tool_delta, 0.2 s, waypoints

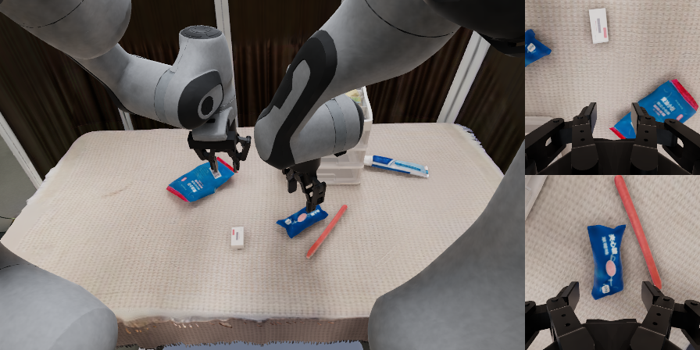R 72 570 560, 0 100 0, 49 0 -87, 68. L -107 512 619, 0 99 13, -100 0 5, 40. Camera 675, -2 66 75, 100 3 0

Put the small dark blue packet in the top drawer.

R502499506500500500501 L500500499500500500499
